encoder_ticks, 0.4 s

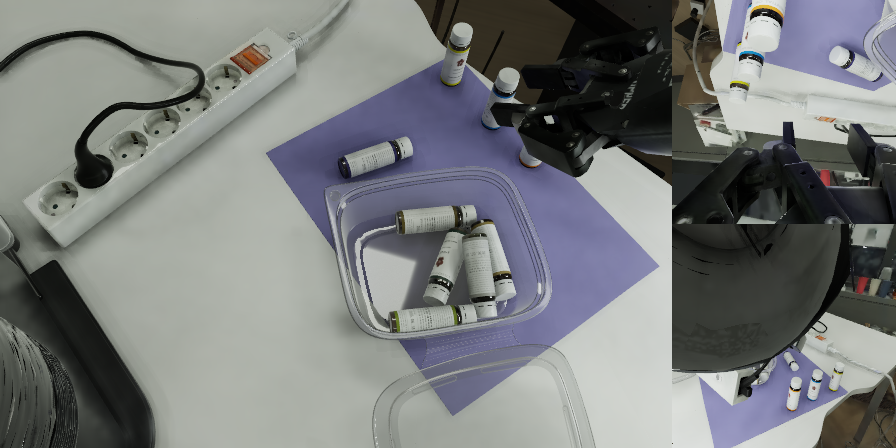R joints 88 37 -59 -143 -27 138 130, 412 14 136, 10 -79 -60, 98 19 -9, 44. Camera 756 163 555, -30 -34 -89, -75 66 0
3053,2465,1382,419,1744,3619,3522,44

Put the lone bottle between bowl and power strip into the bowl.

3006,2318,1250,301,1573,3863,3355,44
